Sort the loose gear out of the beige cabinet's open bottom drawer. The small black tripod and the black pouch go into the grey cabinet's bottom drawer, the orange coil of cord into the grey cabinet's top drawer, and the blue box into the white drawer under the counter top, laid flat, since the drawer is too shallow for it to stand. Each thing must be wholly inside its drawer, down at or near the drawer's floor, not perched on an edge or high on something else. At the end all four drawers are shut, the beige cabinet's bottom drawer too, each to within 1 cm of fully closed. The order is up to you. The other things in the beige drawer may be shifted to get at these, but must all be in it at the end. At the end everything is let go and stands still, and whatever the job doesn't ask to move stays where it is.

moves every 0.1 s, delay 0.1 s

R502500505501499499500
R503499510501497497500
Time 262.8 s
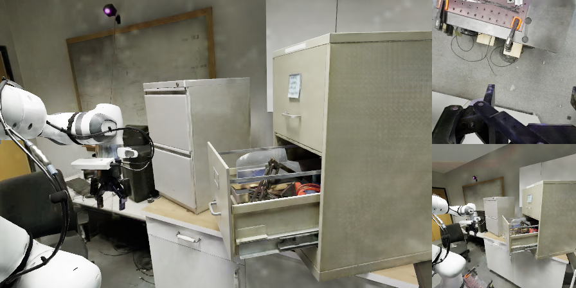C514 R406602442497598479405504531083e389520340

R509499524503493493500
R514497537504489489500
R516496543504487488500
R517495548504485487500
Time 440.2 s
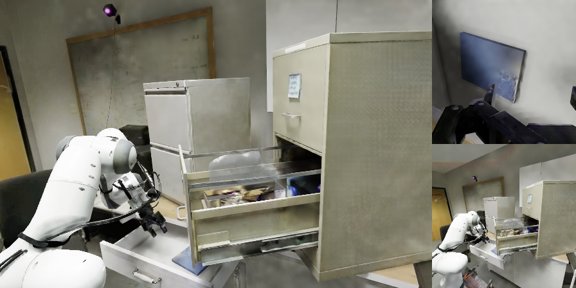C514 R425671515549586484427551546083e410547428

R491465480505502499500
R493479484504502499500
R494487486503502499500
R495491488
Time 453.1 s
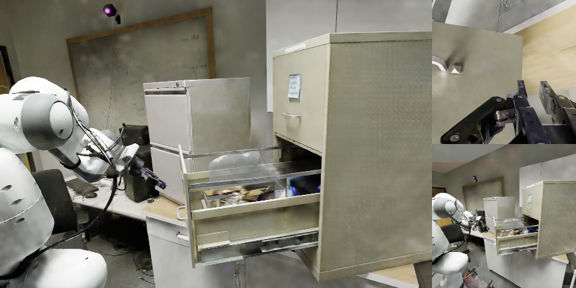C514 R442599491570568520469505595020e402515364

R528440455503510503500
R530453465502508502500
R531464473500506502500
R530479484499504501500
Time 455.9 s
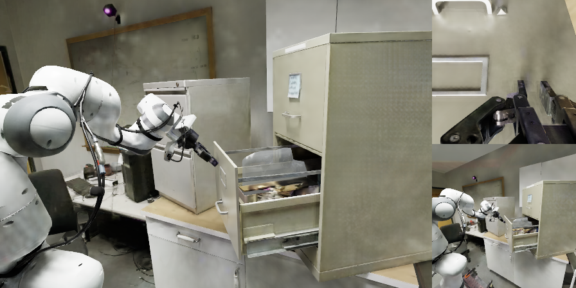C514 R499577485567573515481497598020e409515366

R565500513498500496500
R559500512498499497500
R561500513498499497500
R563500513
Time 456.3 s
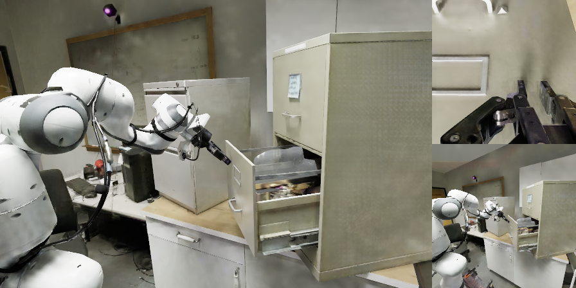C514 R510577487568572514481498598020e412516372

R558500512
R561500513
R563500514
R558500513
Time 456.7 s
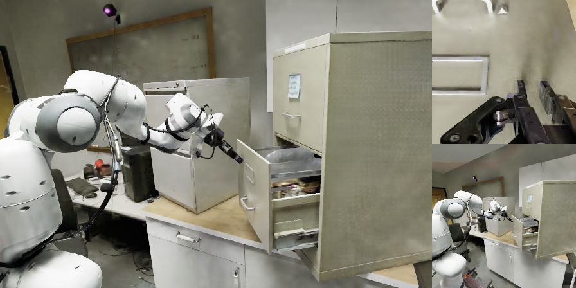C514 R522577489567572514481498598020e416517379

R561500514499499497500
R564501514499499497500
R559501513499499497500
R562501514499499497500
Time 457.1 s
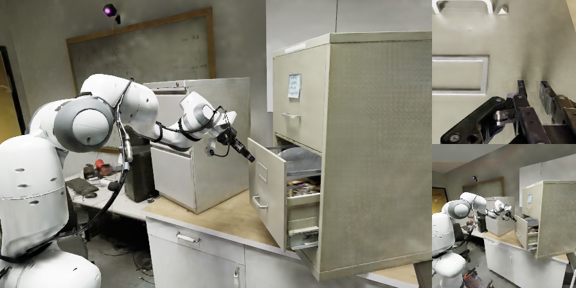C514 R534577491567573514481498598020e420520386

R564501515499499497500
R558501514499499497500
R555501513499499496500
R552501513499499496500
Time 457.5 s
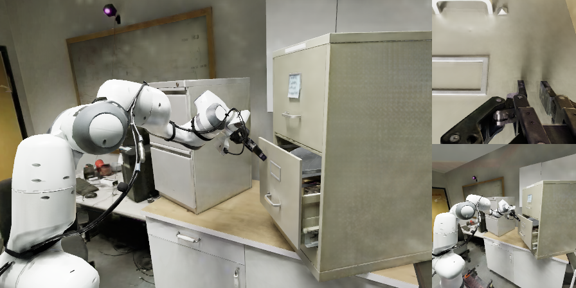C514 R546577493567573514482498598020e426524393

R548501512499499496500
R545501512499499497500
R536501510499499497500
R533501509499499497500
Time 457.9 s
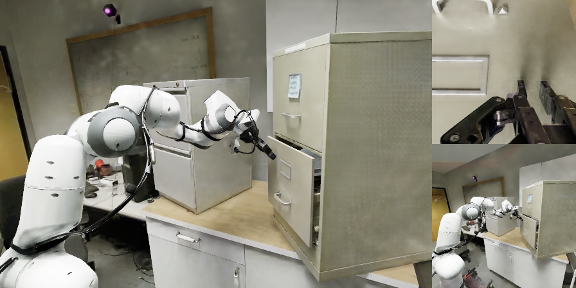C514 R555577495567573513482499598020e431528399

R529501508
R526501508
R523501507
R522501506
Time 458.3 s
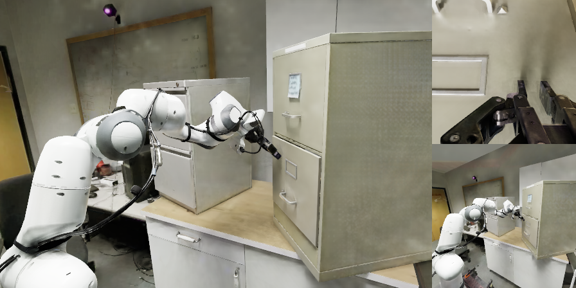C514 R560577496568572513482499598020e433530401

R522501506
R522501505
R522501505
R519501504
